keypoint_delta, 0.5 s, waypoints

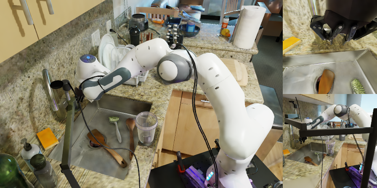R -360 756 850, -35 93 15, 38 0 92, 42. Camera 961, 0 63 78, 100 0 0

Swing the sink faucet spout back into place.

R502499499502500503499500495
